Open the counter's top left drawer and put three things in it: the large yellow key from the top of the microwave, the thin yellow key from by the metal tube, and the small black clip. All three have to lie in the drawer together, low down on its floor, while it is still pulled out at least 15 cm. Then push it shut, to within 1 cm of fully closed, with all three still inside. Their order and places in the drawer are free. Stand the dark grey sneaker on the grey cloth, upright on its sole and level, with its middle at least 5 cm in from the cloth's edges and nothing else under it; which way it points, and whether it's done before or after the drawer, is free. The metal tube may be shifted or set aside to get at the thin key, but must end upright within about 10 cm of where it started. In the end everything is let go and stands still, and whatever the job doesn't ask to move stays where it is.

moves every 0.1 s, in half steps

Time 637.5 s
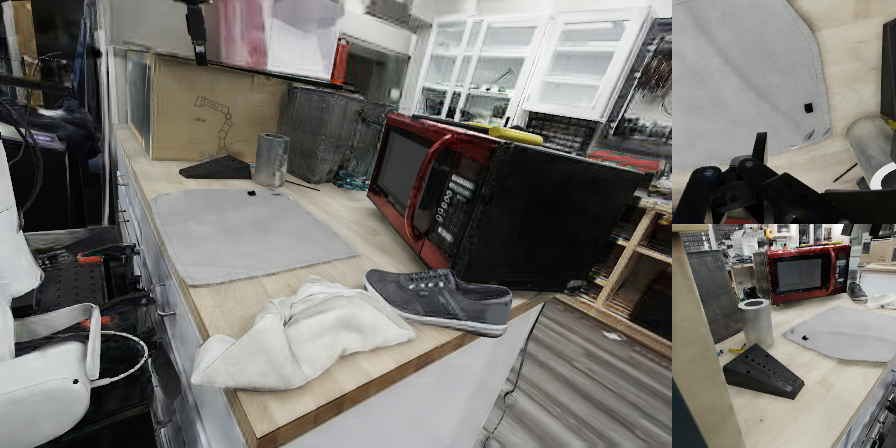C522 R426504448513599510462496593087e345441344

R479518523501490496500
R456536547503482493500
R426562576504468487500
R403584595506458485500
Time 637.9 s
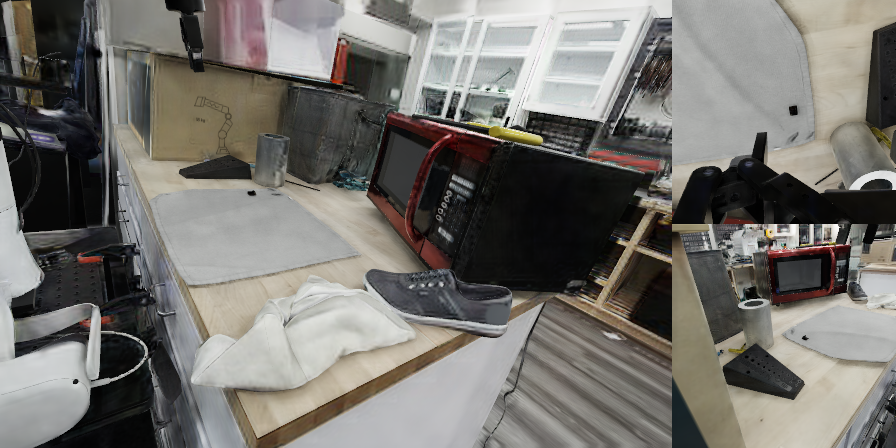C522 R420509455516598512454497589087e346441344

R390598601508452483500
R385604598508448483500
R384608590507446481460
R385610586507446481460
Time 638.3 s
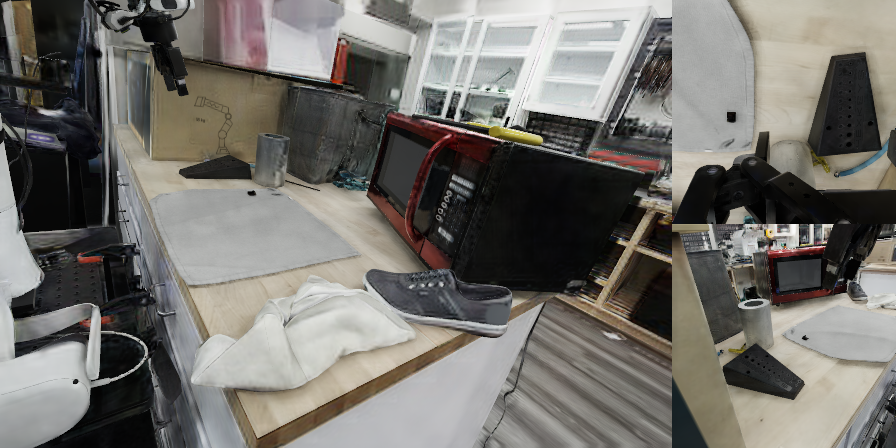C522 R404523469522596519435499576084e347440345

R384614578509444478460
R385616570509444476460
R385620559506442473466
R384624551506444473476
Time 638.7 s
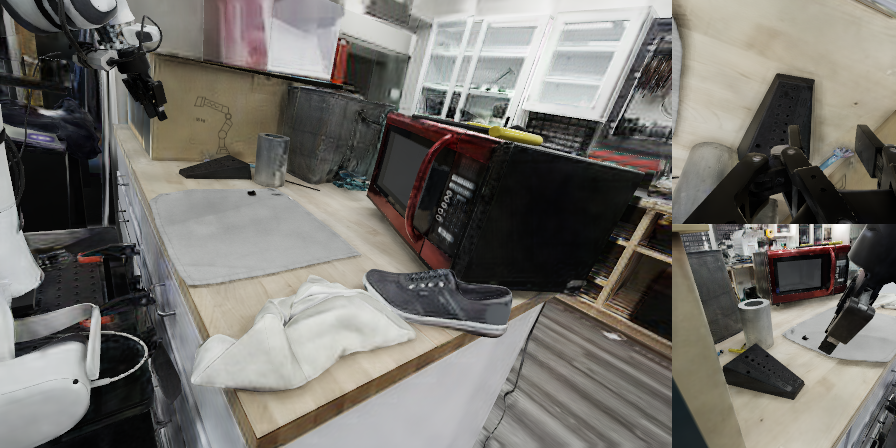C522 R383542481526591532414507551039e350438354

R389620541508448475486
R394618532509450476500
R402610521511452476500
R407604514511454476500
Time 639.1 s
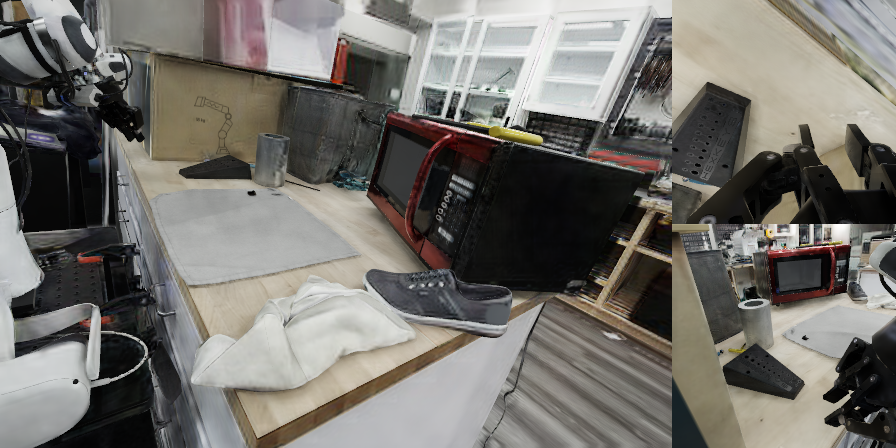C522 R367558486528587542406516529030e347439365

R406608504512452472500
R402616496515450463500
R402624496519444453500
R403632502522440444500
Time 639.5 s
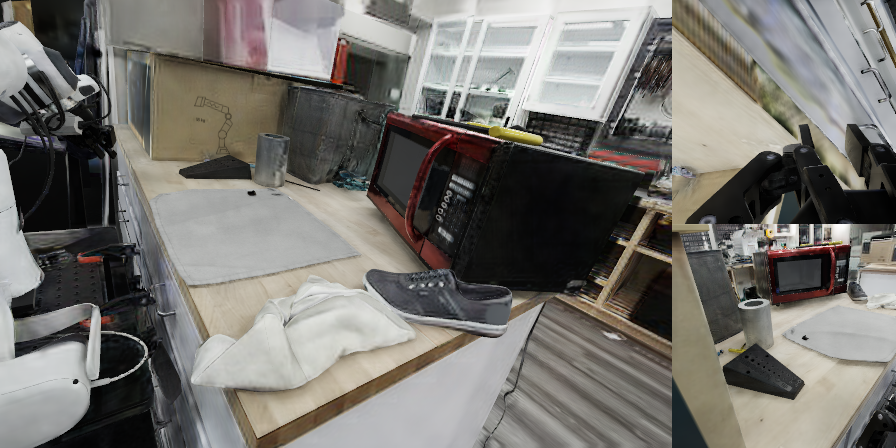C522 R344576484521581555403525499030e327451372

R405626528527434433500
R406614558532430427500
R411590608535430422500
R418574642537430420500
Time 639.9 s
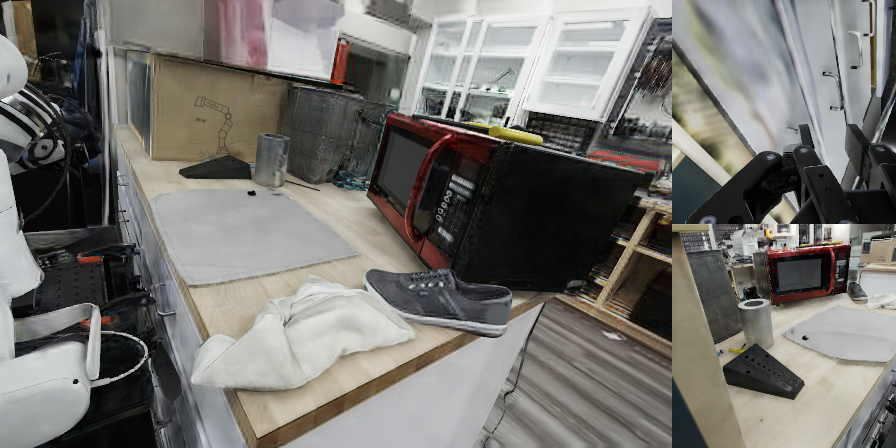C522 R326591487520569569419551472030e302480367

R440554654534440428500
R456542654527452439500
R467532630518466461500
R472522609513476476500
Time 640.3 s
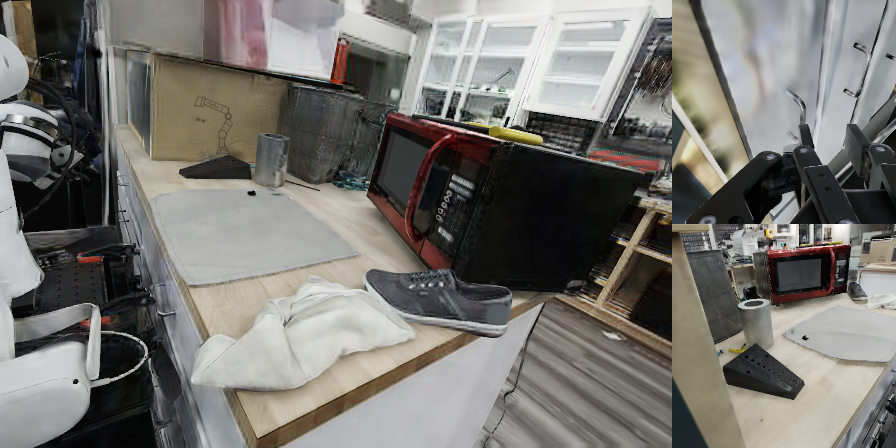C522 R320597503521556580441573465030e293507366

R479510578508484487500
R483500551505490493500
R484496531503492495500
R485494520504494497500
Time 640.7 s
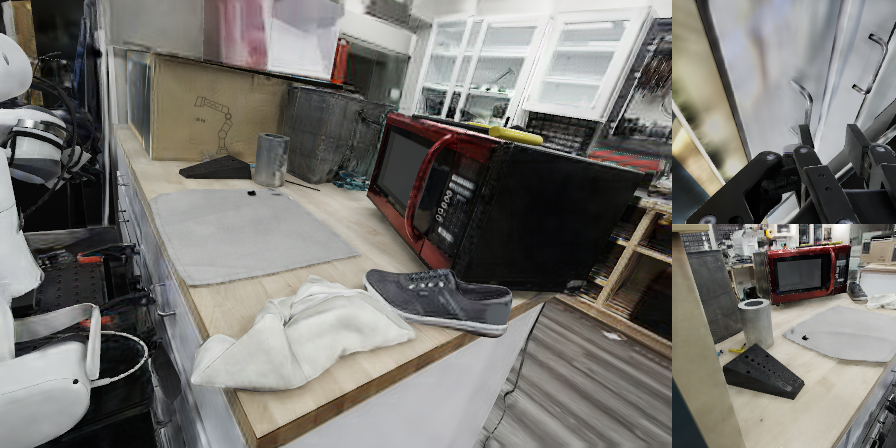C522 R319599511521554582446576464030e293513371

R486494516504494497500
R490494516504494497500
R492494513
R496498511
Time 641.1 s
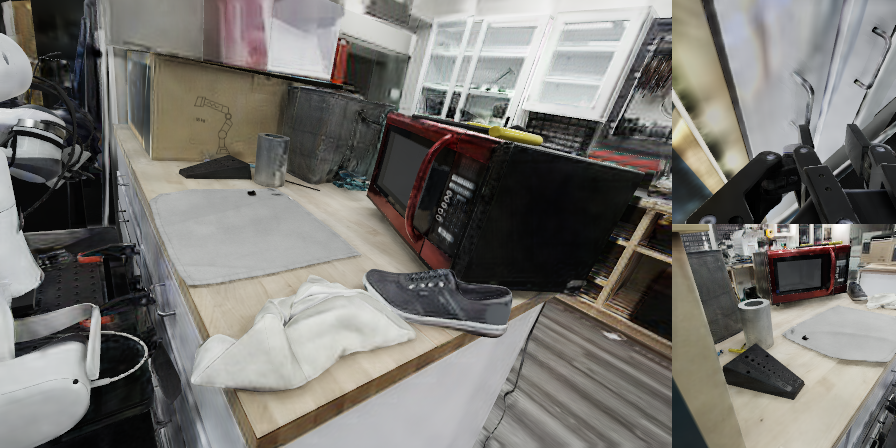C522 R318598512519553583448577463030e293514371

R499500506
hold
hold
hold
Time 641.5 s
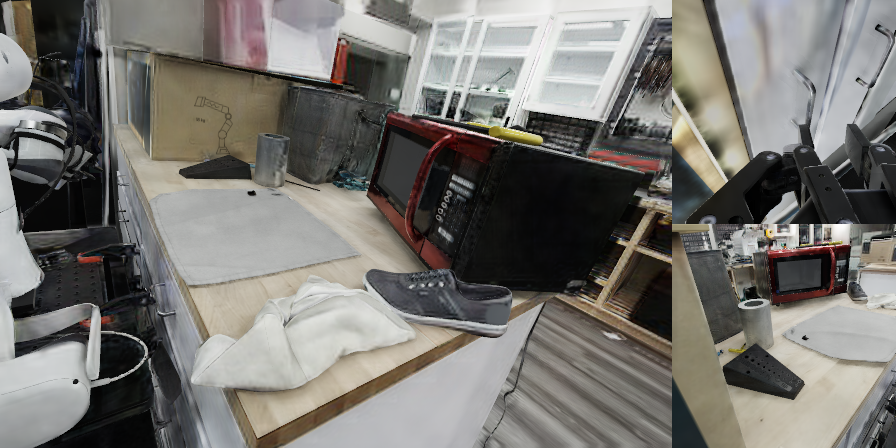C522 R318598513519552583449577463030e293515372

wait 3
R504510516
R509522533
R517540558
R522556578
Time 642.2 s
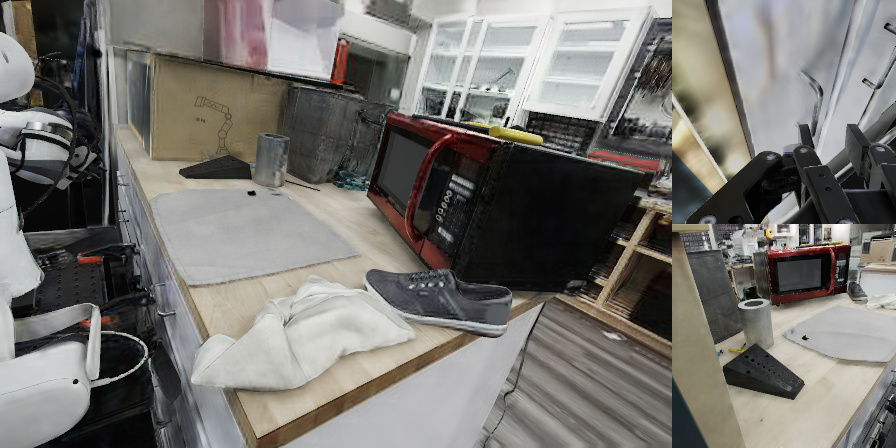C522 R319600518519552583448578464030e294517376

R520564582
R514566579
R505556564
R499546551
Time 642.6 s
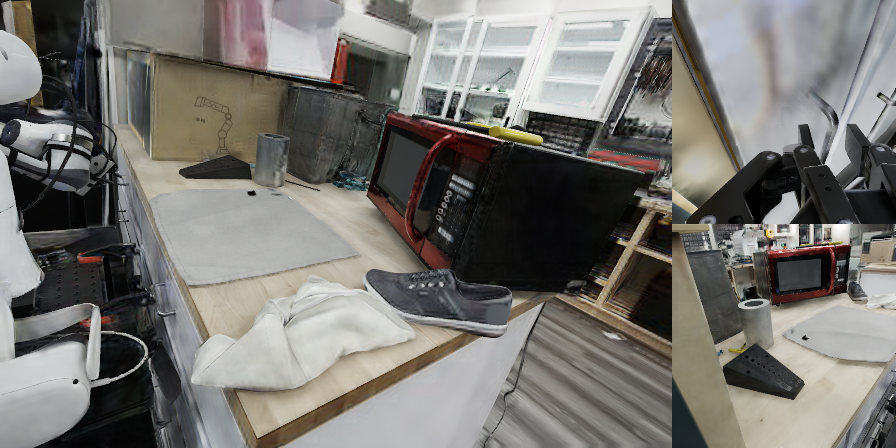C522 R324607529519552583448577464030e298524388

R493536537
R492528529
R493520523e510504525
R495516519e509498521
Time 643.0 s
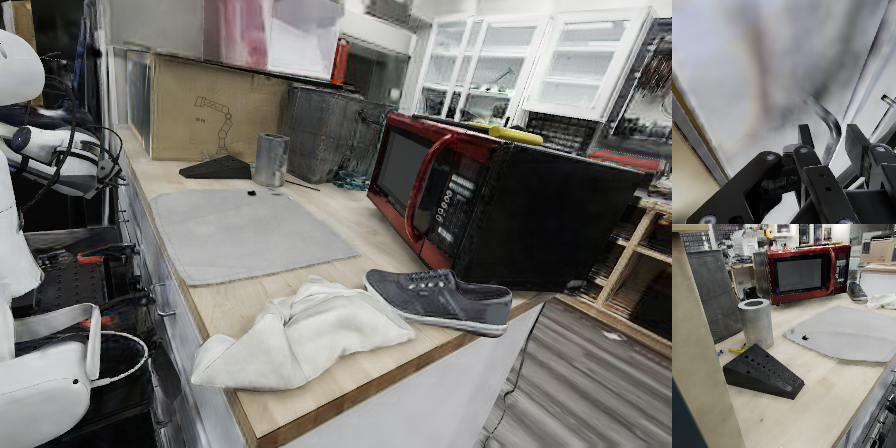C522 R323610533518552583449577463030e300527392

R497510507
R496506499
R495500495498504500470
R493500495498504500471
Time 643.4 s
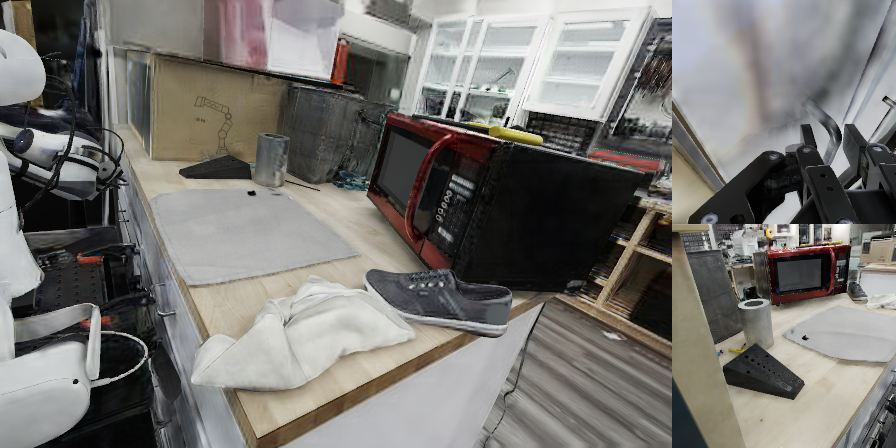C522 R324612534518552584449578463021e300528393

R493500495498504502474
R493500495498504502484
R477496483500504502489
R459496470500504502489
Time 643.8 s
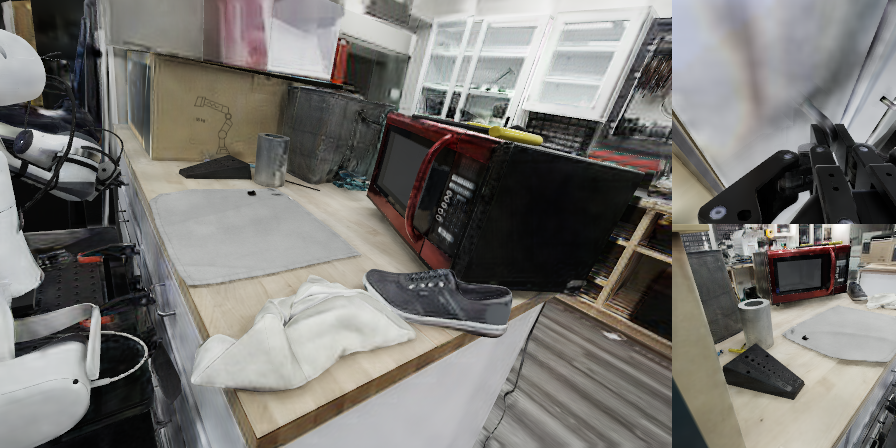C522 R323612534518552584449578463011e300527393

R427496446499502506489e474466447
R396496424498500510490e469460428
R369496404496496515490
R353496392495492519490
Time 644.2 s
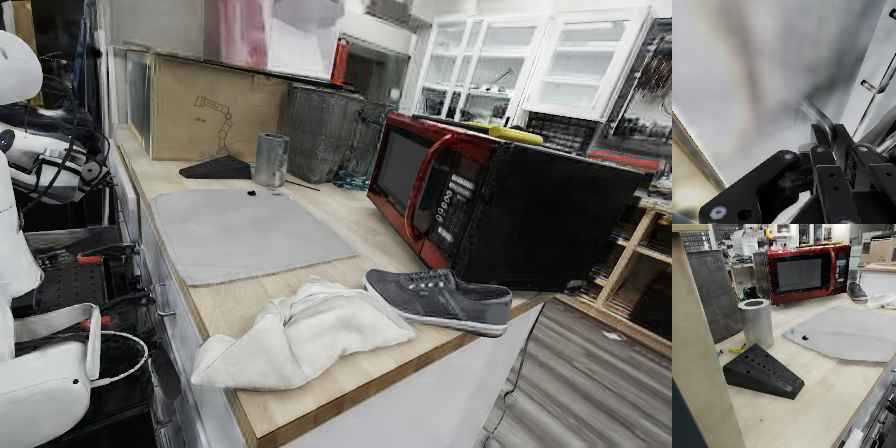C522 R314612528517551584448577463011e297526386

R346496389493492523490
R350498391494492525490
R355498394494492527490
R361498397496494527490
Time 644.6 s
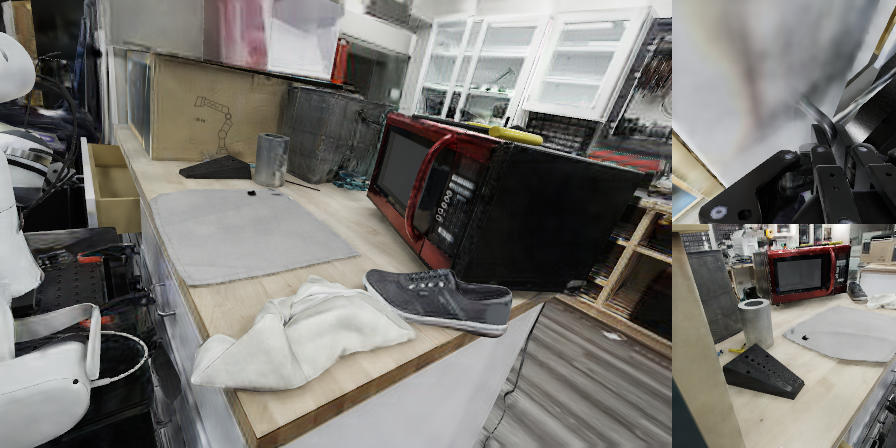C522 R295612514508554584444572459010e294522374

R373498408496494525490
R384498414495496523490
R405500429495498521490
R423500441497500519490
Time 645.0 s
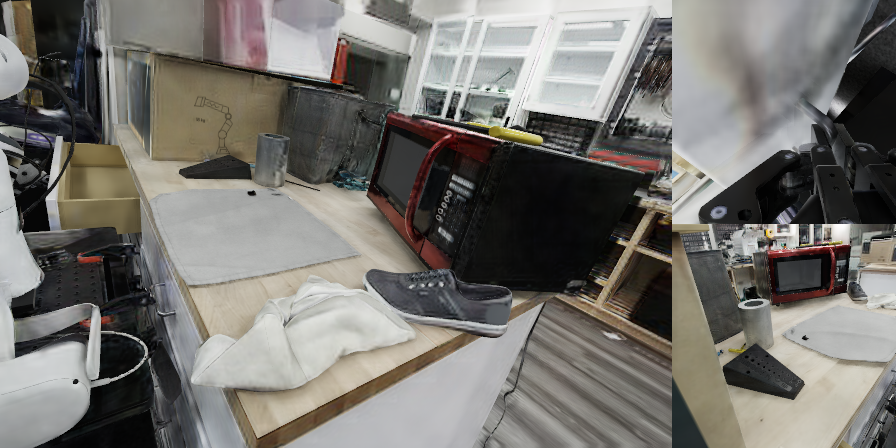C522 R280612503500555584441567456010e293520365

R450500461496502515490
R470500476498502510490
R486500486497504508490
R493500491497504507490
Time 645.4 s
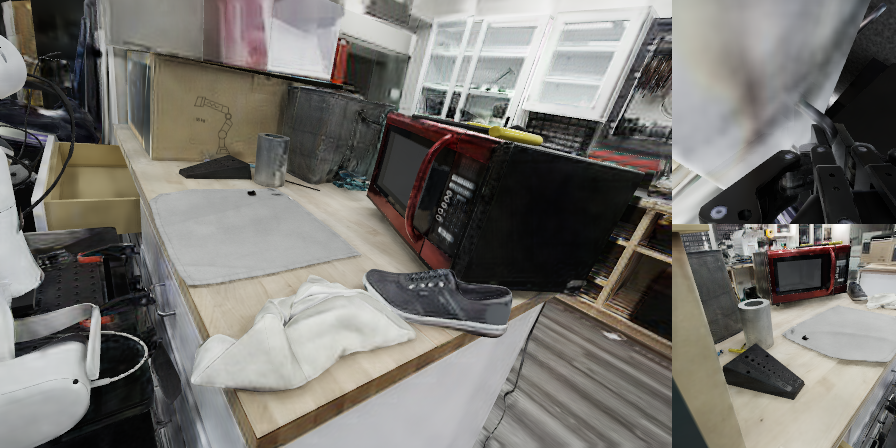C522 R276612500498555584440566455010e293519362

R493500491497504507490
R493500491497504507490
R493500491497504507490
R493500491497504505490
R493502491
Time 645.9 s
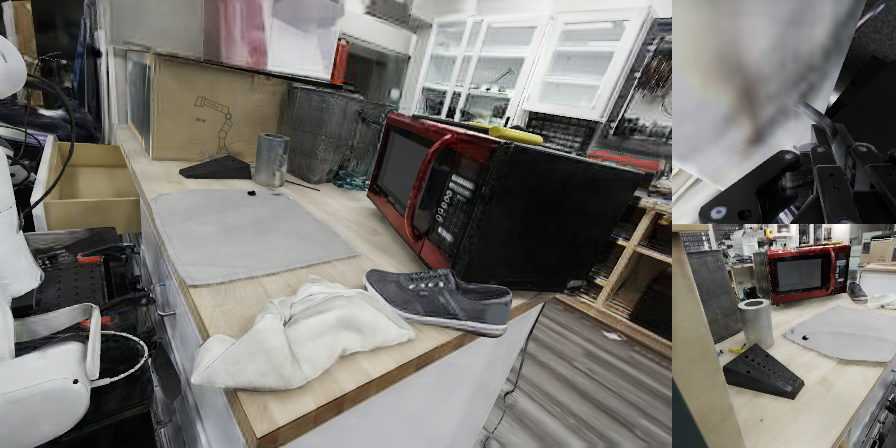C522 R275611500498555583438564456010e293519362

R495502493
R497502494
R499502496
hold
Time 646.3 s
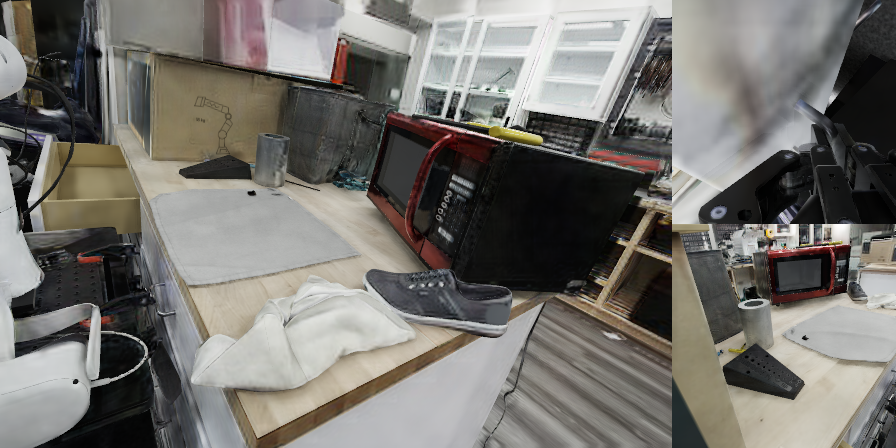C522 R274611499498556583436563456011e293518362

hold
R504502499
R504502499
R508500503502498498518
R513500508503498495518
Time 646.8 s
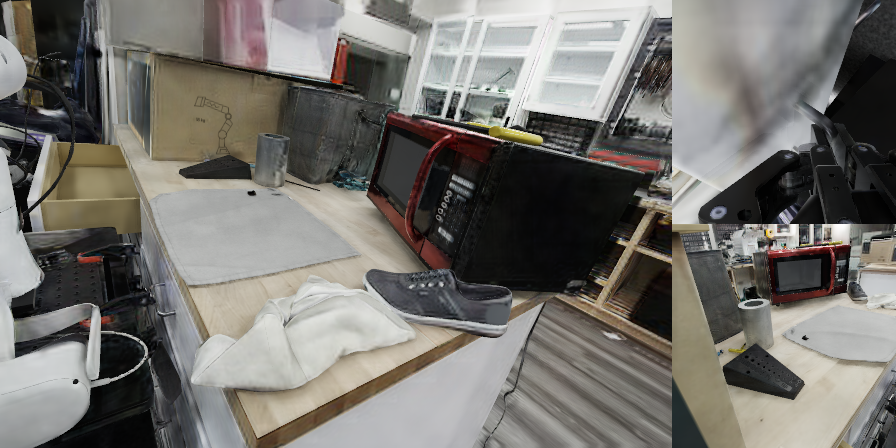C522 R274611499498556583436563456015e293517362

R517490491496498501517
R521478477489496506508
R535476446467500523500
R547478424449506536500
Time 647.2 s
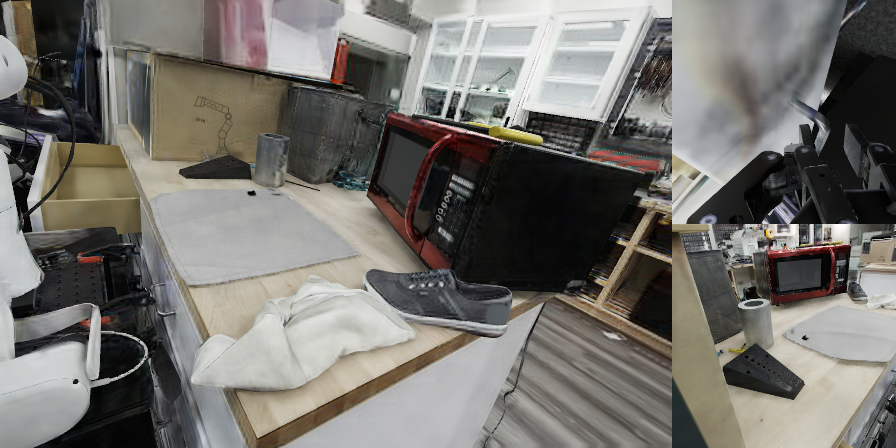C522 R275610495494561579431555452028e294509365

R565478389438522544500
R570476360432534546500
R574466329441546541500
R581462308448554532500
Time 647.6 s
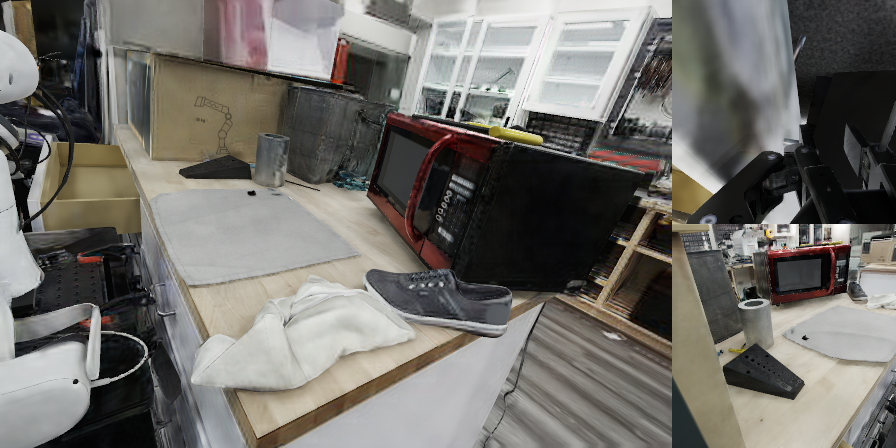C522 R283607480490579560413522457028e303479376

R603452307457560521516
R620442314464566513516
R638418354471566510513
R648400391477564507500
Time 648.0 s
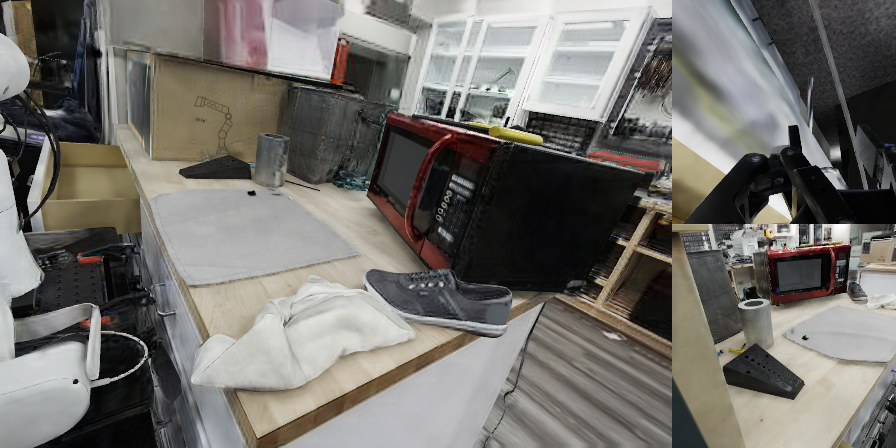C522 R293598459497587549402508481045e316459367

R642398435481552507500
R628406461483542509500
R612420481487532508500
R603426497489526506500
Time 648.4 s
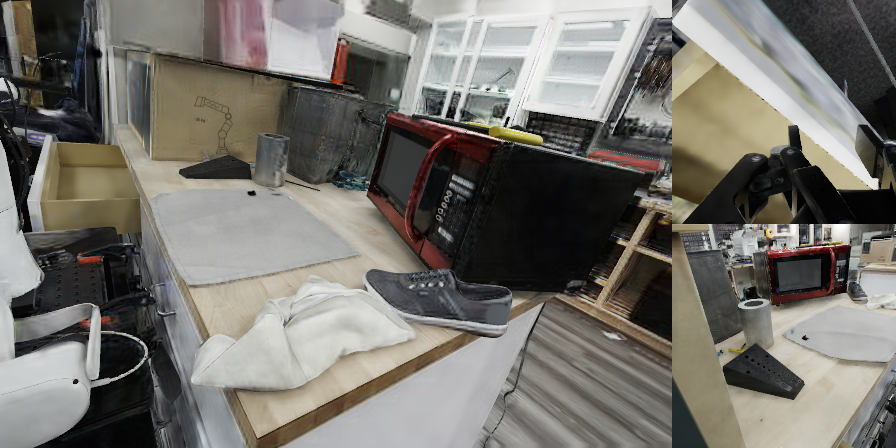C522 R312581453504591541400501509045e338443356

R601420515493522505500
R601408530495522505500
R614390544499522506500
R625374554501524508500
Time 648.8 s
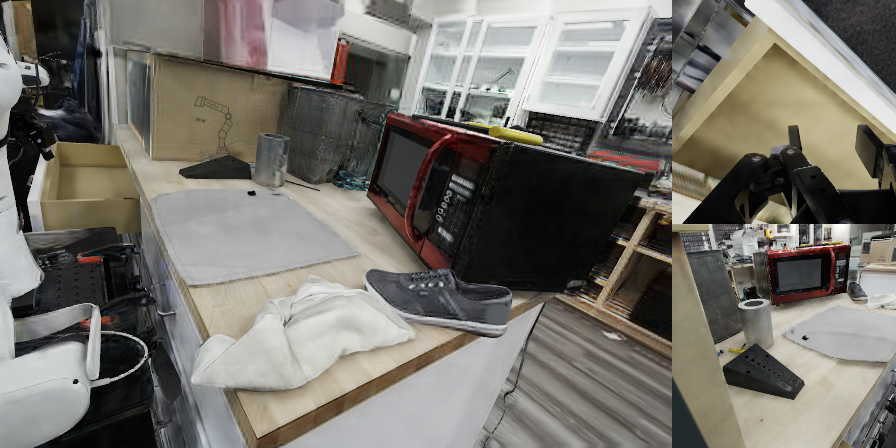C522 R327571456505594533403497523045e351438351

R641364562503526508500
R649356563503526506500
R654358560503526506500
R658364556503526506500
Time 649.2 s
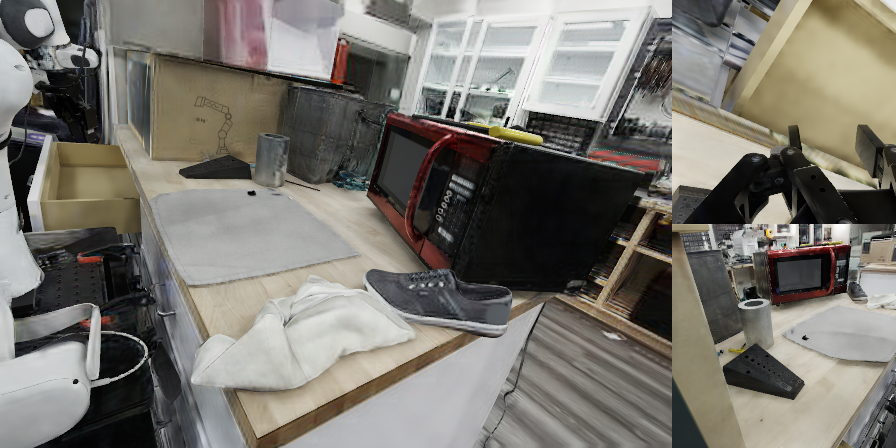C522 R349556464505596528408494539045e356437345

R669382548501528506500
R678396542499530506500
R687416533497530505500
R692430526496528503500
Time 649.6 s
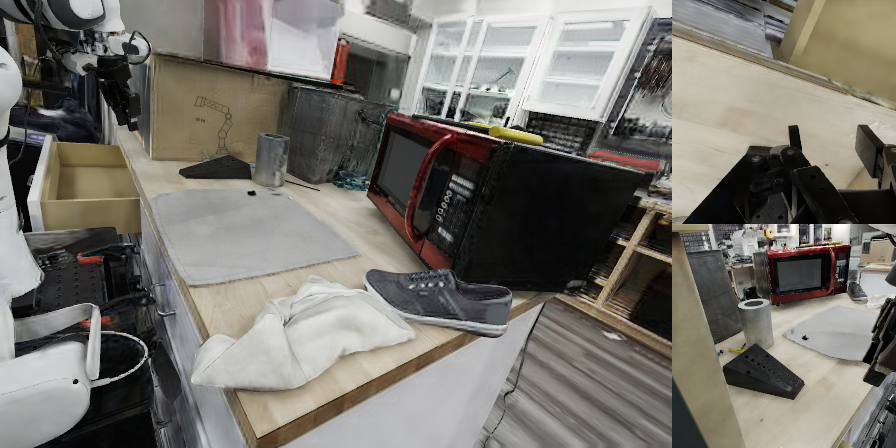C522 R372547469505597524416491553045e356437345

R695446520496528501500
R696460516494528499500
R698476511492528499500e546484566
R699486509492526497500e561484574
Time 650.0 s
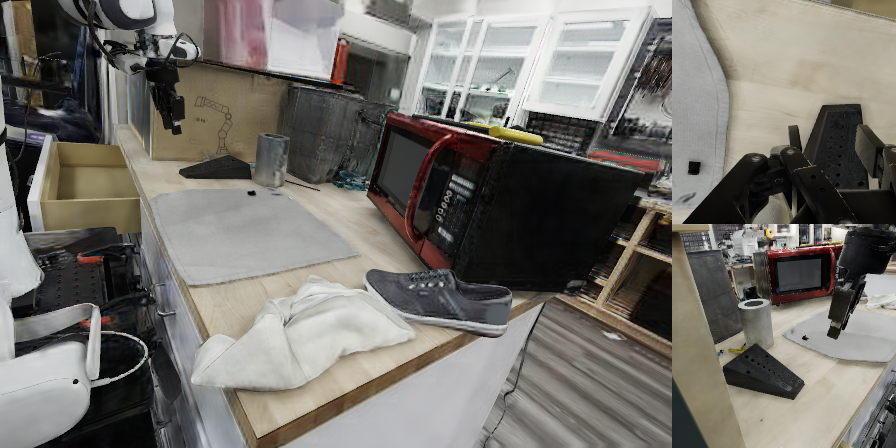C522 R403545469507598517427493568045e360435355

R699498507492526497500
R697506505492528497500
R693518508493528495500
R691526508493528493500
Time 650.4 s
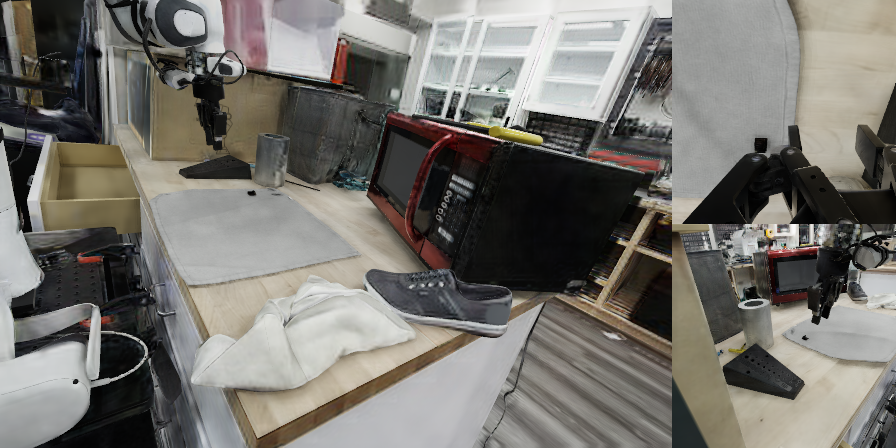C522 R431551467509599509438498578045e373434367

R668532516497522492500
R649534523499518492500
R613528528503512492500
R589518529505506491500
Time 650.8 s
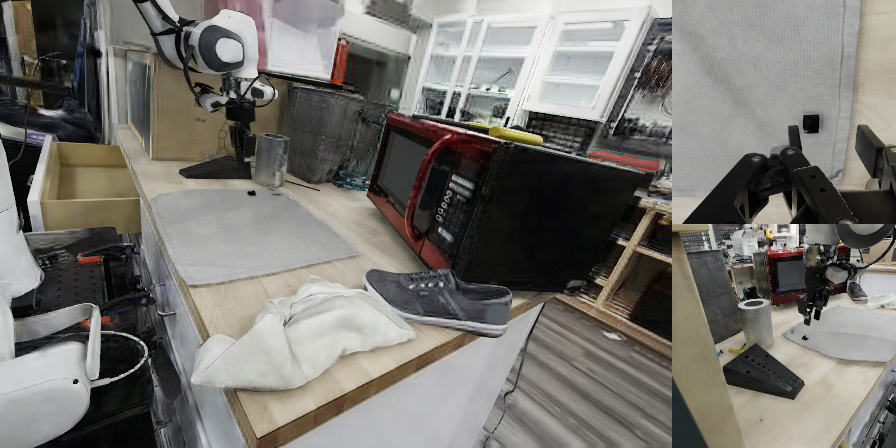C522 R448560467509600504445501584045e386436377

R561496527507504491500
R546478522506502489500
R537464517506500489500
R532458513508500487500
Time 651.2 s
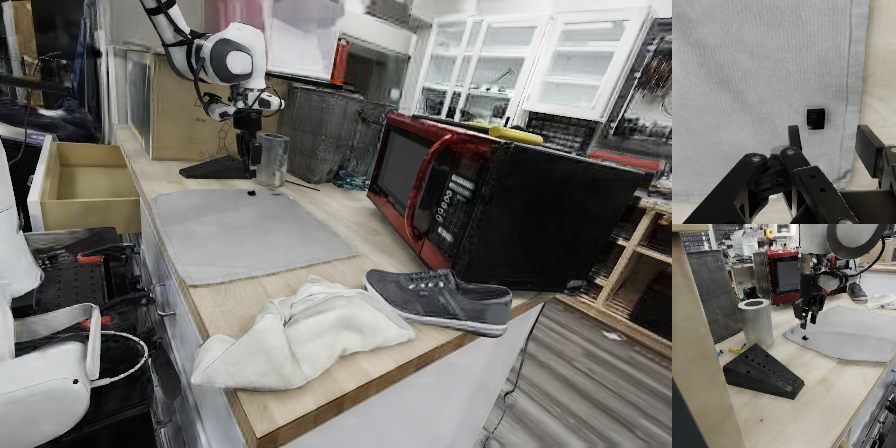C522 R451565469508600504447501585045e392438381

R532456511508500489500
R530458510506500489500
R525462504504500489500
R516472500503500492500
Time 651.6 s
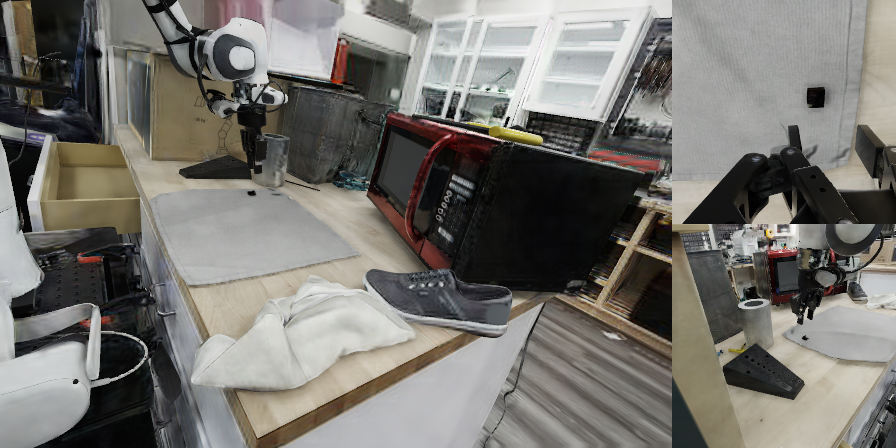C522 R455561471512599506447501585045e391438381

R505482495
R497492496
R495500495
R493506493
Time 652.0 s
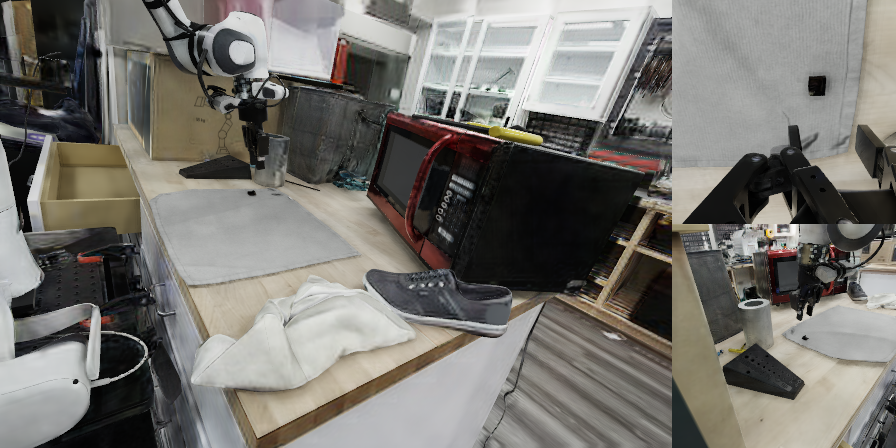C522 R456559471513599507447501585045e390438379

R493508495
R495504497
hold
hold
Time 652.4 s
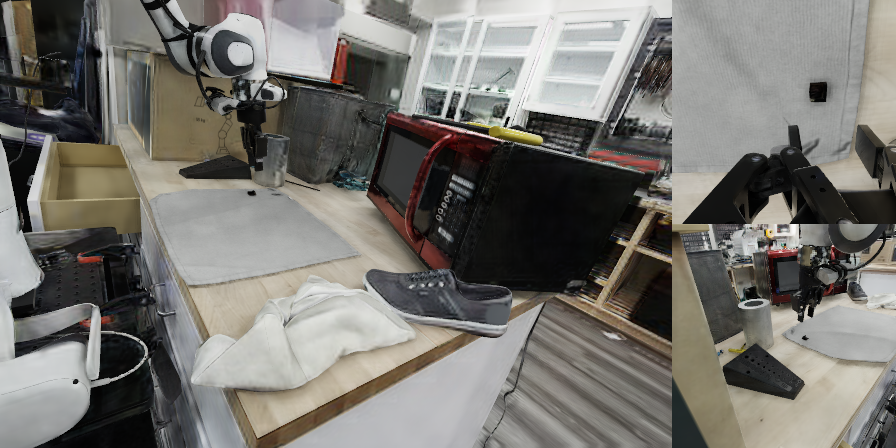C522 R455560470513599506447502585045e390438380

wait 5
R498524500495500509494
R494544503490500518494
R492570503487500522500
R493586509484498527500
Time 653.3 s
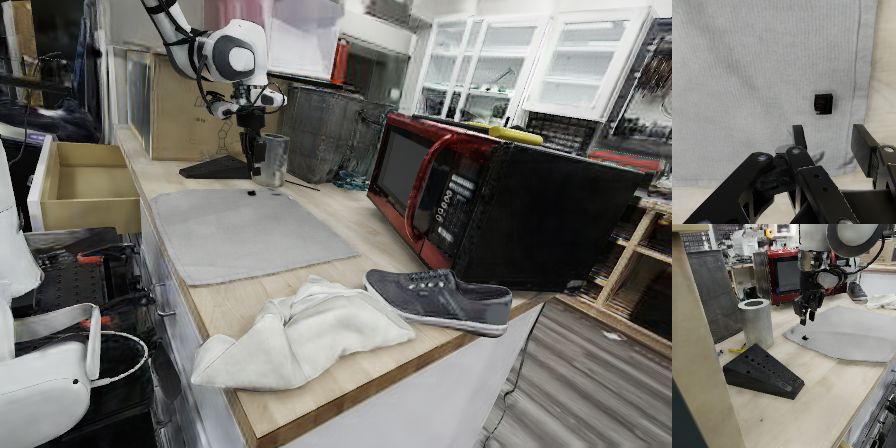C522 R455563469511599504447502585038e391438381

R498582514487498524500
R501572520491498520500
R503556518494498515500
R503544518496498513500
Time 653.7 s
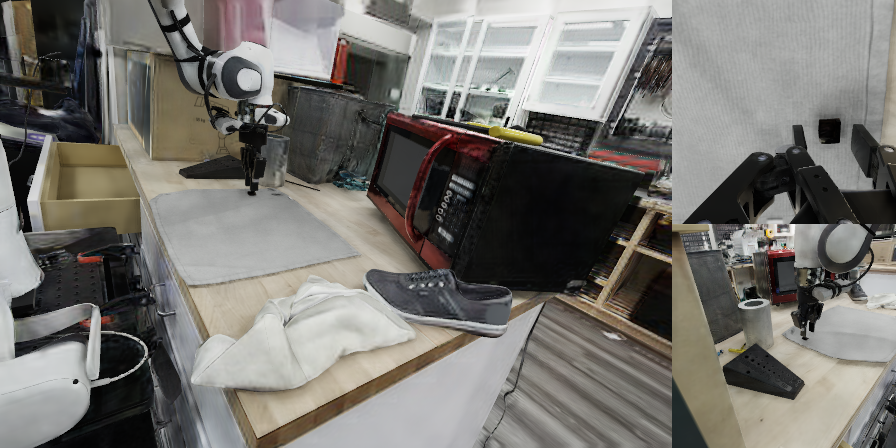C522 R454574468503600499447503585038e399442386

R504532516497498508500
R504526516499498506500
R504518516499498506500
R504514516501496506500
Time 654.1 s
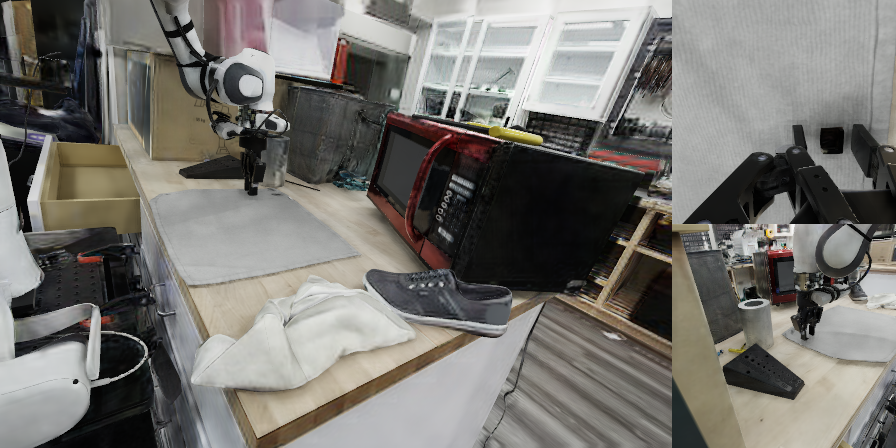C522 R453577468502600498447503585038e401443388

R506510515
R506510513
R506510515501498504462
R504510516501498504462
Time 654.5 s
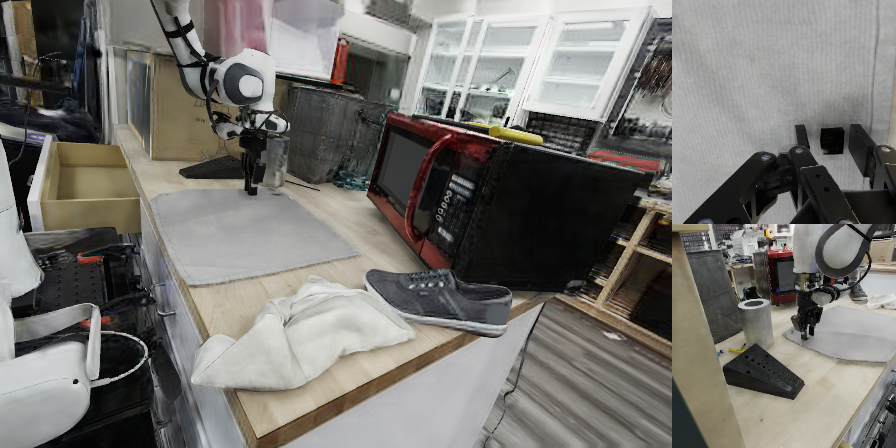C522 R453577468502600498447503585030e401443388

R504510516501498504465
R504510516501498504475
R504510514501498504485
R503510510501498504486
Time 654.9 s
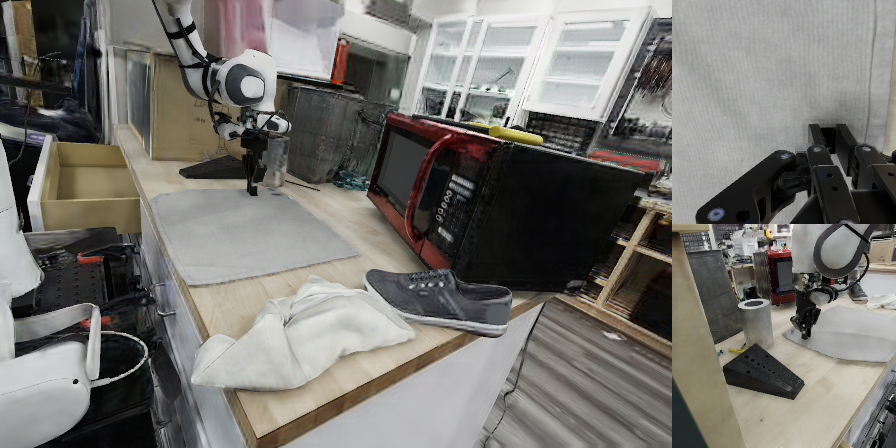C522 R454577470502600499447502584014e402444389

R501510504501498504486
R498508500
R496506499
R495506497
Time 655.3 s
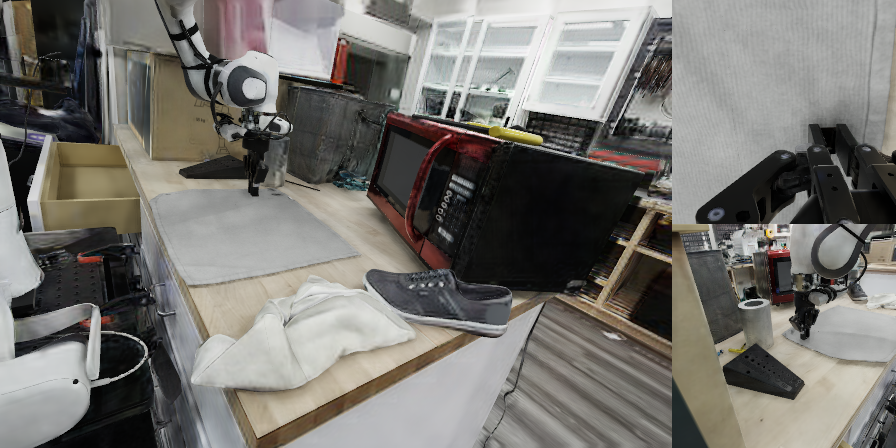C522 R455578471501600499446501584014e402444389

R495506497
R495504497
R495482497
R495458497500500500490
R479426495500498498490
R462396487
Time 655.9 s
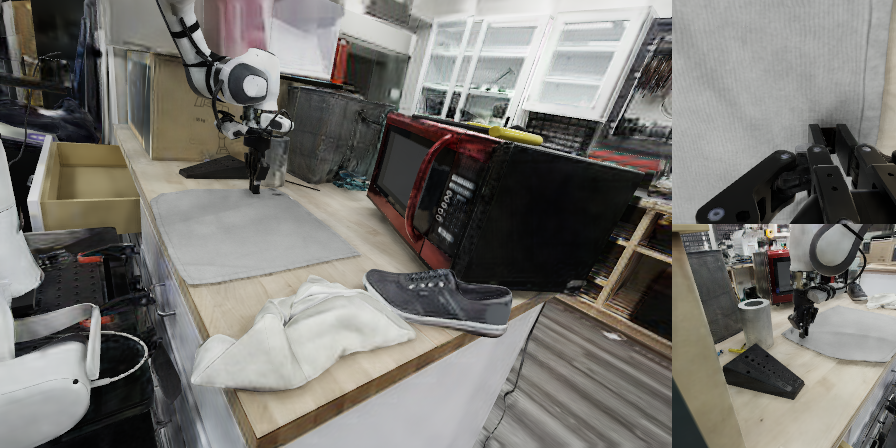C522 R455575472501600500445500584014e401443388

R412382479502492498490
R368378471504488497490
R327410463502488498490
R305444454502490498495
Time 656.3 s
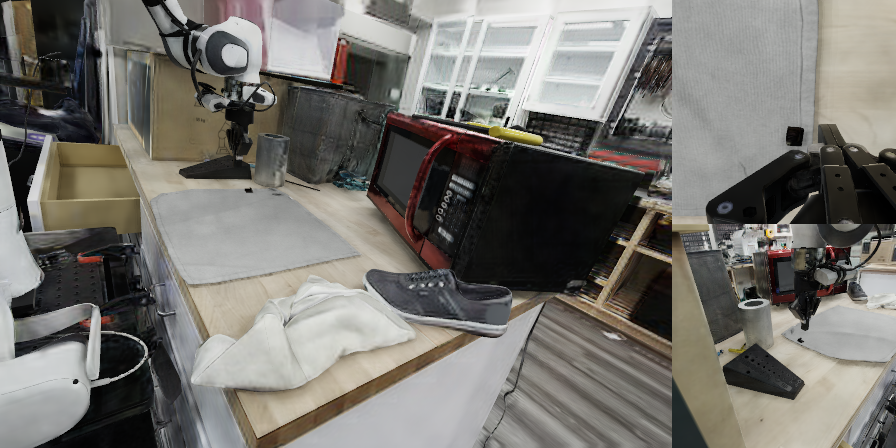C522 R438561474499600503441497580000e389438381

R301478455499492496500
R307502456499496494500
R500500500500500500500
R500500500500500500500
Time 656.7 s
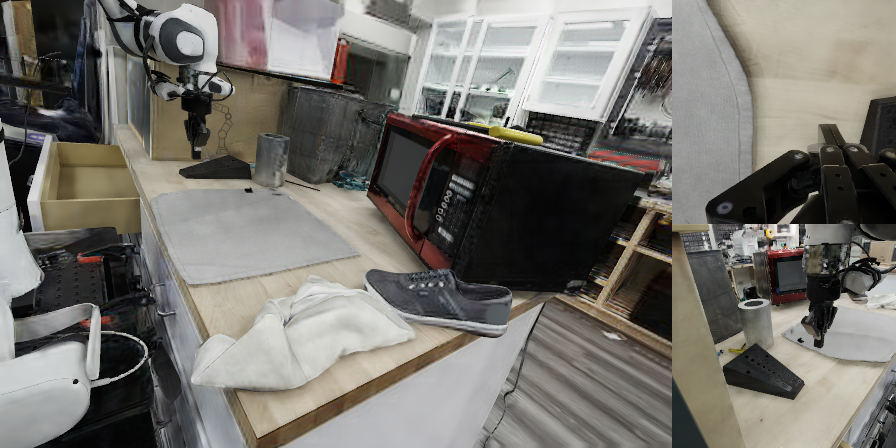C522 R415561473498600502436497577000e378435376

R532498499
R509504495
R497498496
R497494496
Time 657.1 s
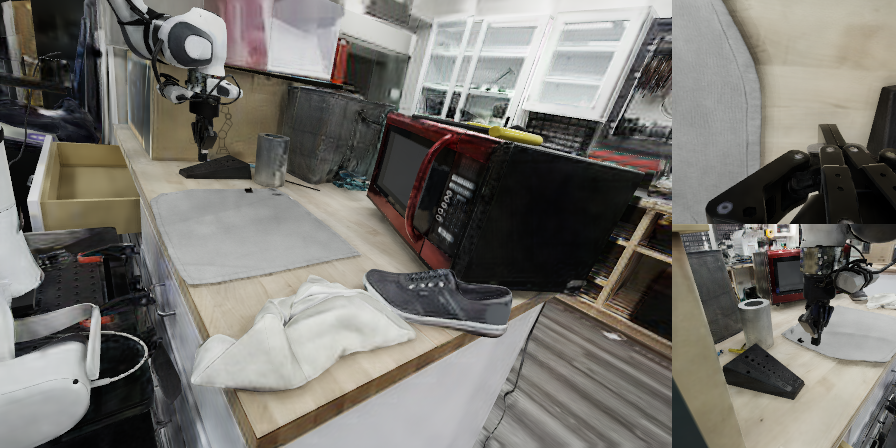C522 R418562474497600502437496577000e380436377

R499492496
R499492496
R499492496500500498540
R499490496500500498540
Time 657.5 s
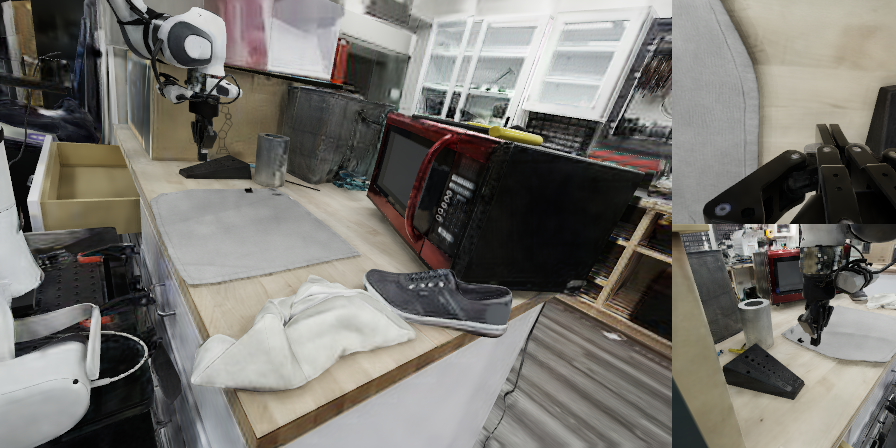C522 R417562474497600502436496577008e380436377

R521490493501502496540
R541490492501506494531
R570490492502508490522
R592490493502510486512
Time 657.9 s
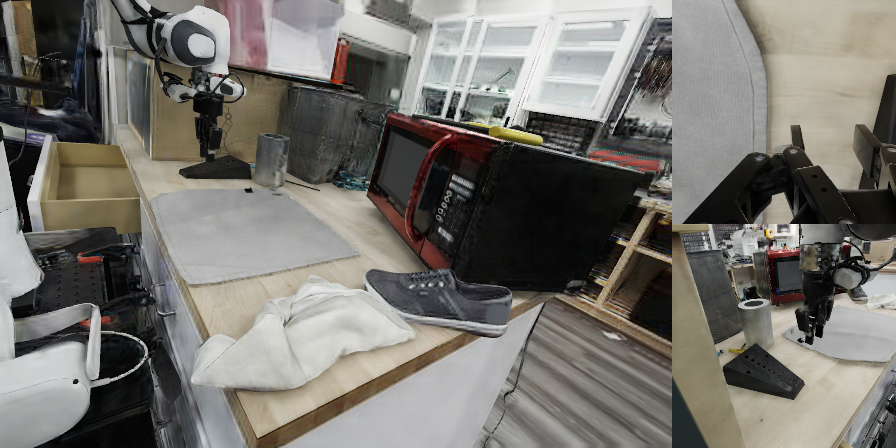C522 R422560474499600503438497578043e381436377

R618490493503512481500
R635492496505514479500
R631498499505514481500
R624502502506514483500
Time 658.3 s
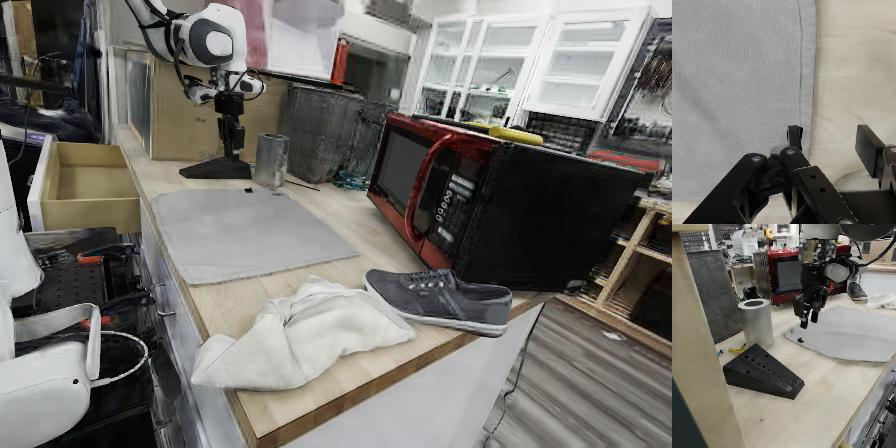C522 R440557472508600505442500582045e384436377

R598506506504512487500
R580508506504510489500
R550508509503506492500
R529508508501504494500
